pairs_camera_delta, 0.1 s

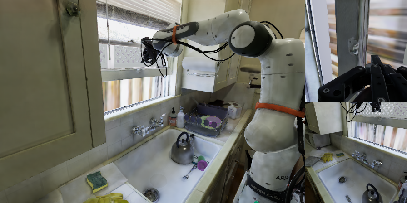R -70 -279 1036, -64 38 67, -42 -90 12, 0. Camera 626, 3 -96 -29

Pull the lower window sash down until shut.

position x=-2 y=+0 z=+1 rotation rx=-0.3 ry=-0.3 rz=-0.1 grip=-1
